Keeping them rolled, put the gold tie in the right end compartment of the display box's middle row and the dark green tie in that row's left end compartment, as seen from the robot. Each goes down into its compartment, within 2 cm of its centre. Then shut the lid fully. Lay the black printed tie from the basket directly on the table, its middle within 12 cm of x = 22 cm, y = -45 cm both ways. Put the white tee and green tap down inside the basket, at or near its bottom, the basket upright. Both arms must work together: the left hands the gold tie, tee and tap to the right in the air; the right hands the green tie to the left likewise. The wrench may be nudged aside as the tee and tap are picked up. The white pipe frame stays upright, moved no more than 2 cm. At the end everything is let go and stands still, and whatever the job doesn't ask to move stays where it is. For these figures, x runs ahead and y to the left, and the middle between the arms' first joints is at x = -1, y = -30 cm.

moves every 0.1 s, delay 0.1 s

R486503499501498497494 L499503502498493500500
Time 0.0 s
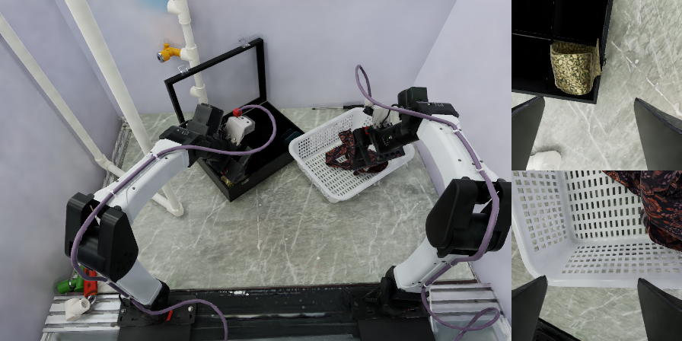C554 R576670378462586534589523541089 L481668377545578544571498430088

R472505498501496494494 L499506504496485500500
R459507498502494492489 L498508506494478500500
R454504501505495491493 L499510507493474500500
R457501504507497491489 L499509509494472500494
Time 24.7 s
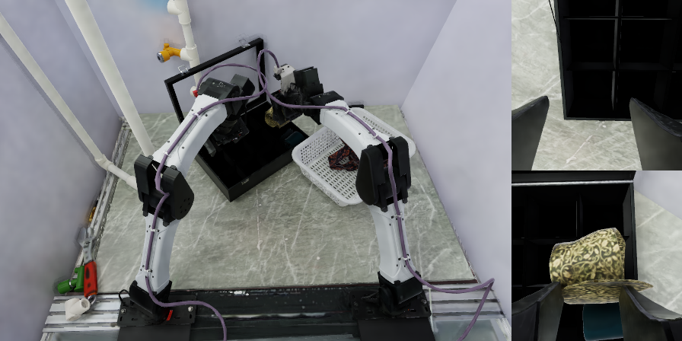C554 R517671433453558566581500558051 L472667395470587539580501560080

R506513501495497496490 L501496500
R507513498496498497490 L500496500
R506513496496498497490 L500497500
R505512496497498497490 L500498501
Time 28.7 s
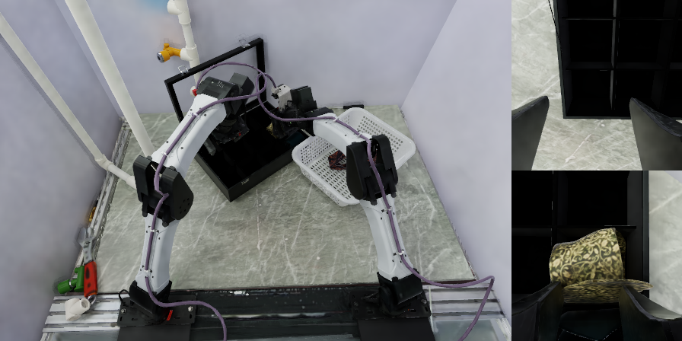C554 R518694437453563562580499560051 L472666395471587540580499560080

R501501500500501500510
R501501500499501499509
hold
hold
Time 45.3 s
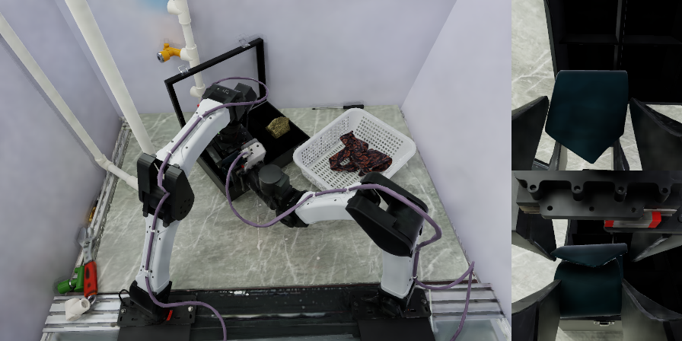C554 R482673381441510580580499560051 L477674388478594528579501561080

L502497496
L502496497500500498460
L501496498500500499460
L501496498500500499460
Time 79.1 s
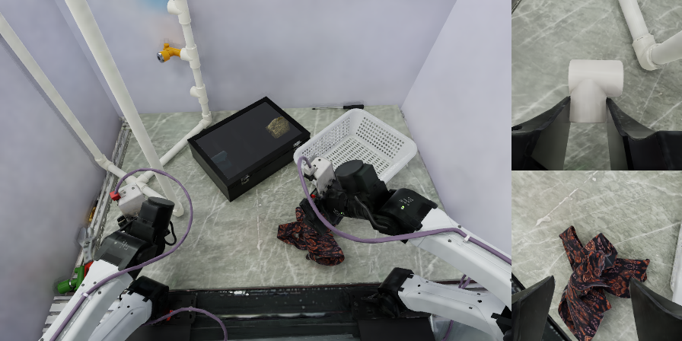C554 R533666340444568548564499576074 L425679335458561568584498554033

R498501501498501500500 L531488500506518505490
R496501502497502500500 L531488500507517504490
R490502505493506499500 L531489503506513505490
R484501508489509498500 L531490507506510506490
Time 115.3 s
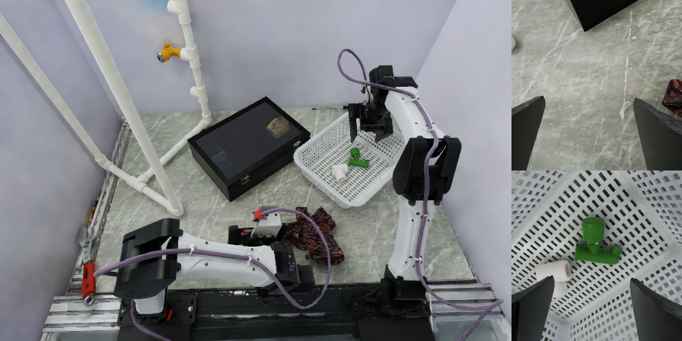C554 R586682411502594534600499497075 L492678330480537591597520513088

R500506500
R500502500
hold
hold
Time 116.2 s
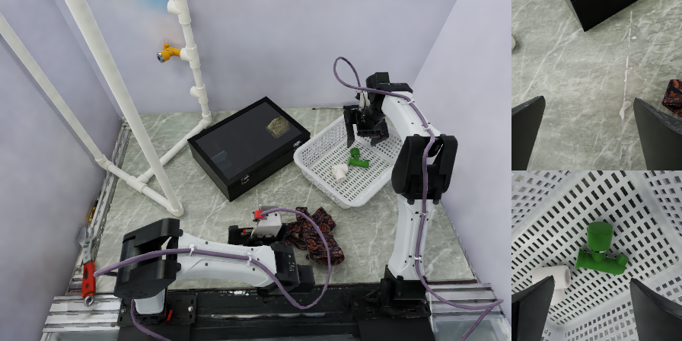C554 R584688412496594533600501507075 L492678330480537591597520513088

R474489521517471504500
R472488520517470504500
R471482522518470504500
R471479523519470505500
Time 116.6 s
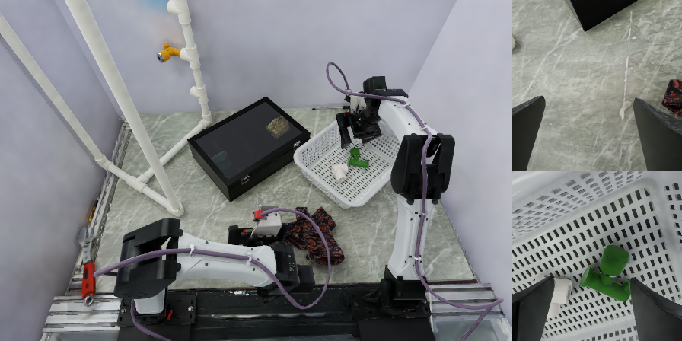C554 R579692416484591538595504531075 L492678330480537591597520513088

R471482521518470505500
R471485519516472505500
R472489518514474504500
R477492514510481503500
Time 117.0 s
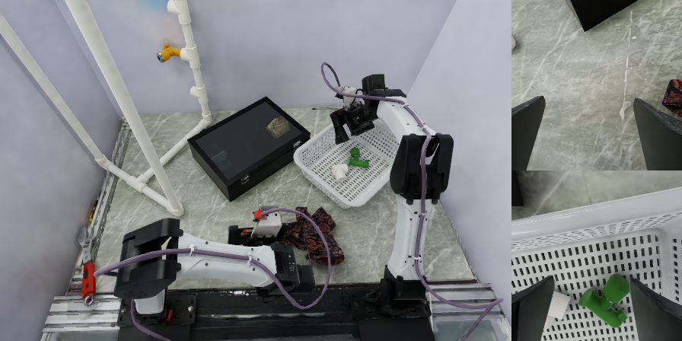C554 R573689421470585544585503553075 L492678330480537591597520513088

R479494515508486502500
R481495516507490502500
R483493516507492502500
R484492515506493502500
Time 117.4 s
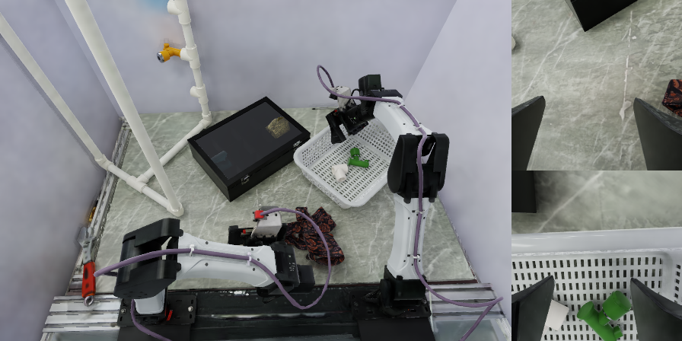C554 R569690423463583543578502562075 L492678330480537591597520513088

R485491515506495501500
R486491515505496501500
R486492512504496501500
R486493512504497501500
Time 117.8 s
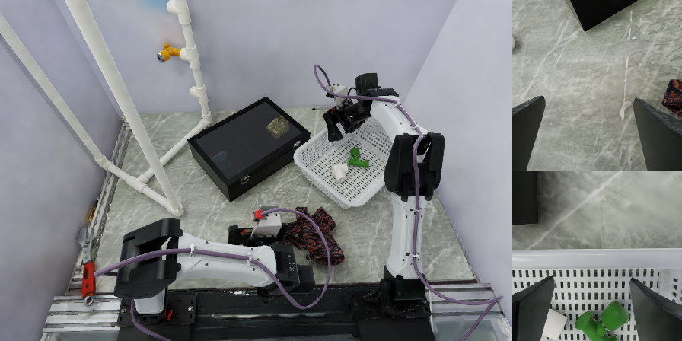C554 R567690426462581544577501564075 L492678330480537591597520513088

R489494509503497501500
R490494506502498501500
R491493506
R491493505502498501500
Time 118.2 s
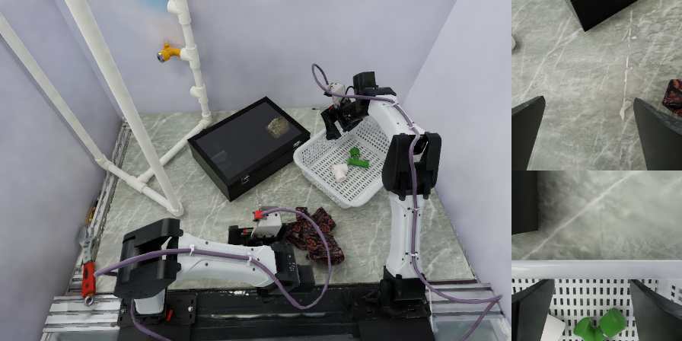C554 R566690428462581544576501565075 L492678330480537591597520513088

R491493505502498501500
R491493505502498501500
R491493505502498501500
R492494504503498501500
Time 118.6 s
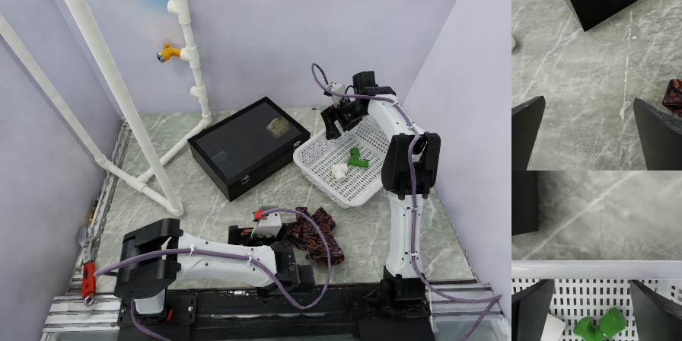C554 R566690428462581544576501565075 L492678330480537591597520513088

R494495502
R496497501
R498497501
R499497501
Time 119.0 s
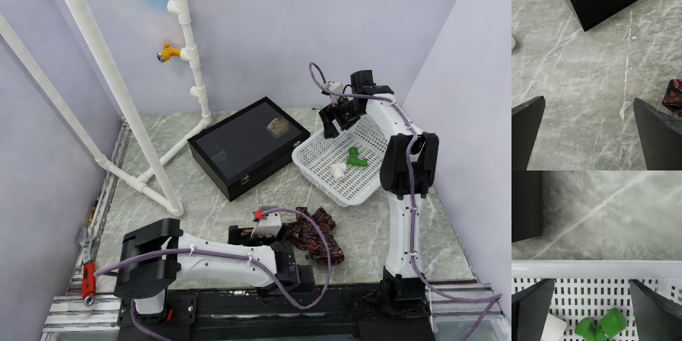C554 R564689429461581544575500566075 L492678330480537591597520513088

R499497501
R499498501
hold
hold
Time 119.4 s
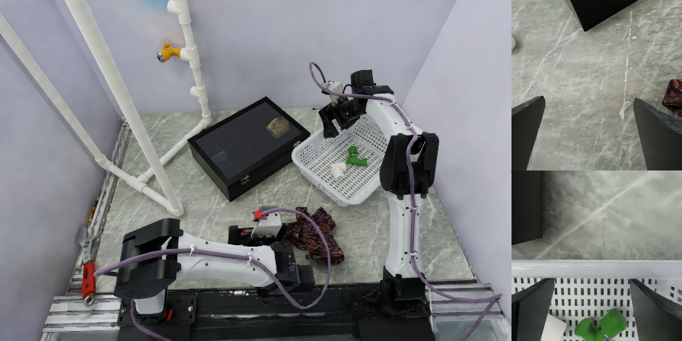C554 R564689429460580545575500566075 L492678330480537591597520513088

hold
R501498498
R501497498
R501497498
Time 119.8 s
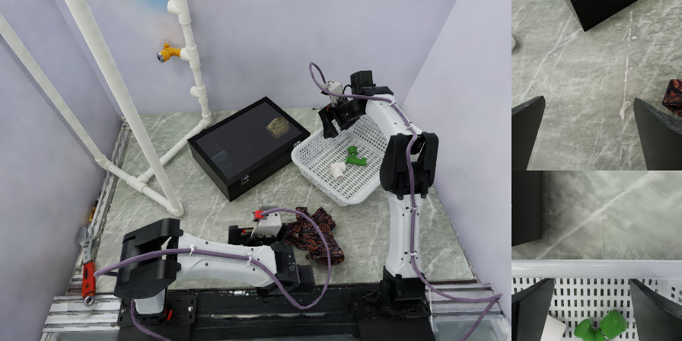C554 R564690429460580545575500566075 L492678330480537591597520513088

R501496499
R501496499
R501496499
R501496499
R501496499
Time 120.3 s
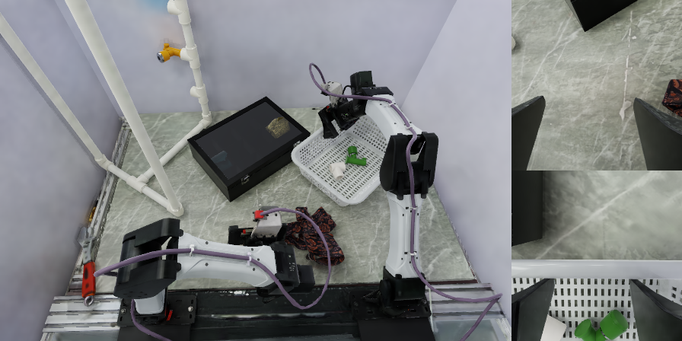C554 R563690429460580545575500566075 L492678330480537591597520513088

R502497499
R502498499
hold
R502502499
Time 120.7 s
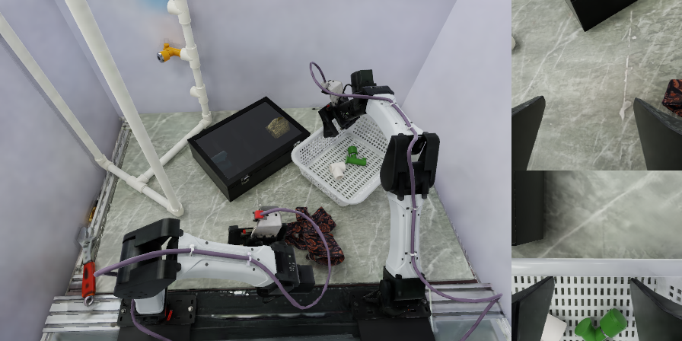C554 R563688429460579546575500566075 L492678330480537591597520513088

R501502499
R506495493
R511489488
R515479484
R517470482
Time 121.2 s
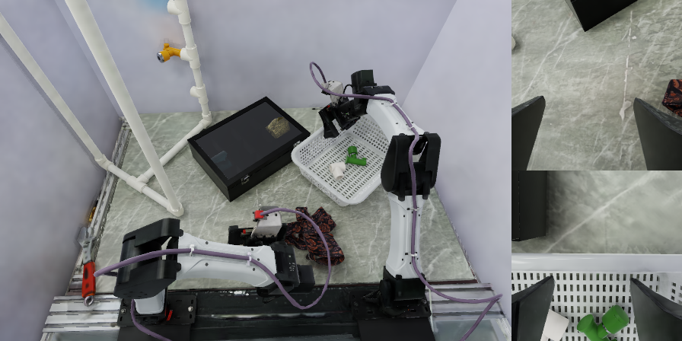C554 R564687427460580545574500567075 L492678330480537591597520513088

R519464484
R520465483
R514477487
R508486494
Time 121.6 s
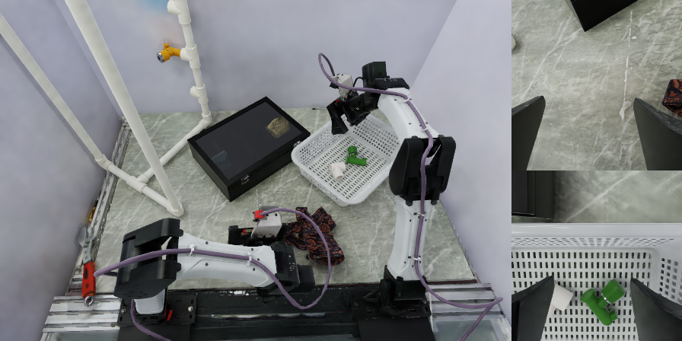C554 R568677423461580546575499566075 L492678330480537591597520513088

R504493498
R503496500
R503496502
R503495504
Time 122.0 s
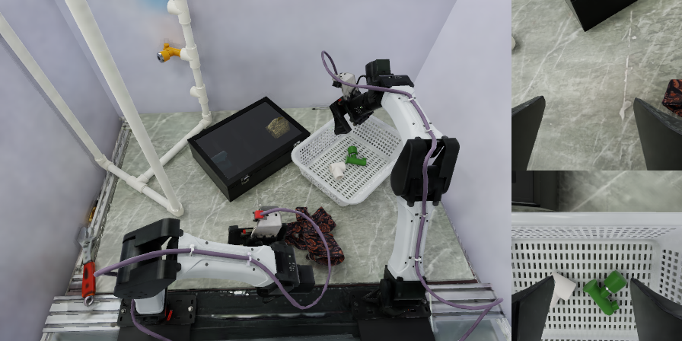C554 R569675421461581544575500567075 L492678330480537591597520513088

R503495504
R503497504
R502502502
R500505500
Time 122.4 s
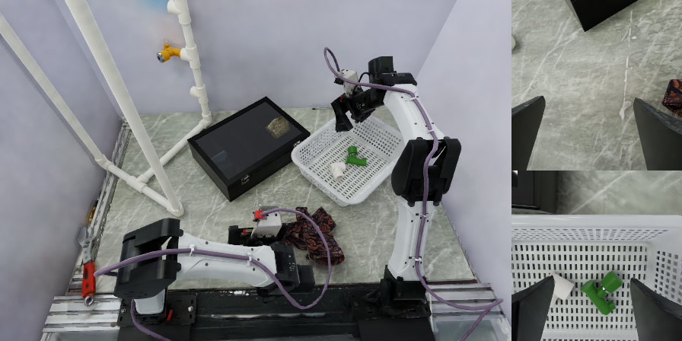C554 R570673422460579546574499567075 L492678330480537591597520513088

R499505500
R499505500
R499505500
R499505500
R500505500
R500505500
R500505500
R499505500
R500505500
R500505500
R500505500
R500505500
R500504500
R500503500
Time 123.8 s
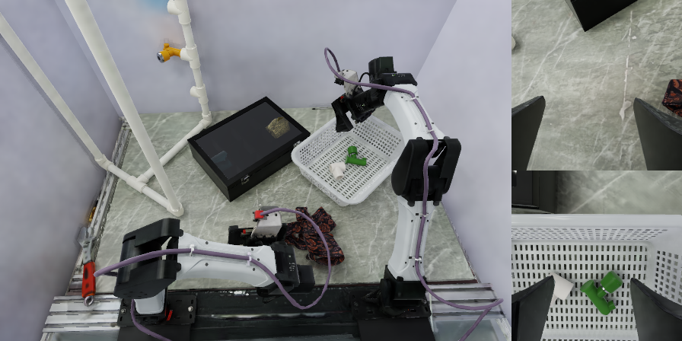C554 R570673422460579546574500567075 L492678330480537591597520513088

hold
hold
hold
hold
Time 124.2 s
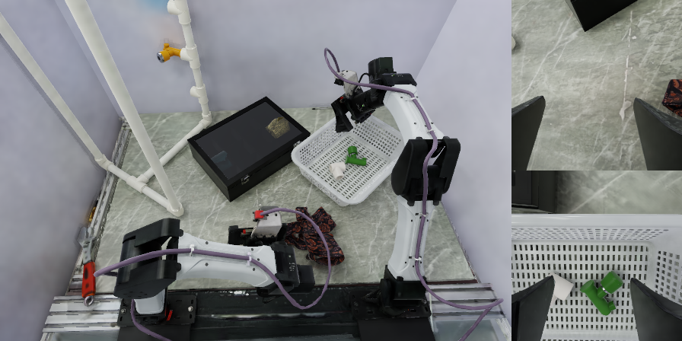C554 R570674422460580545574500567075 L492678330480537591597520513088

hold
hold
hold
hold
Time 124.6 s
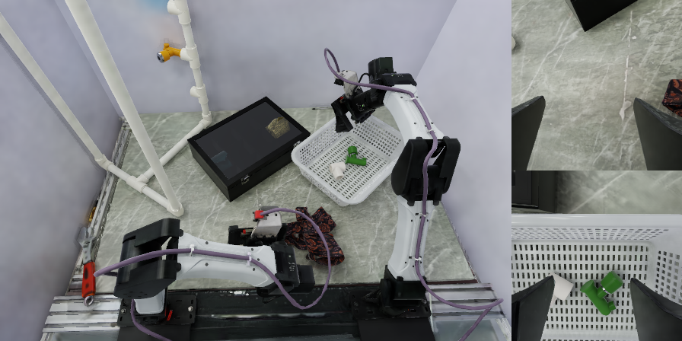C554 R570674422460580545574500567075 L492678330480537591597520513088

hold
hold
hold
hold
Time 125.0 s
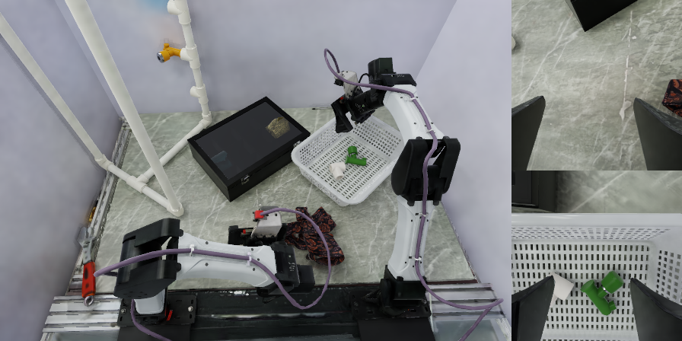C554 R570674422460580545574500567075 L492678330480537591597520513088

hold
hold
hold
hold
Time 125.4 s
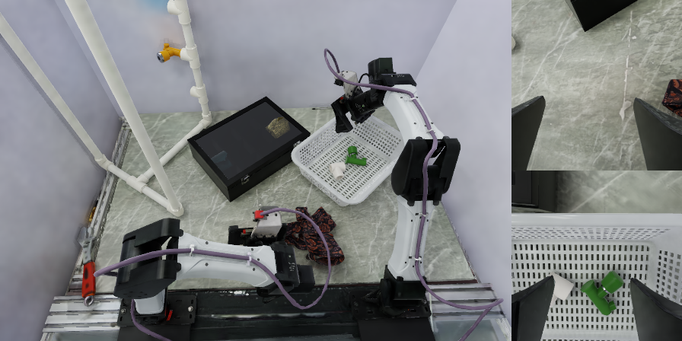C554 R570674422460580545574500567075 L492678330480537591597520513088

done
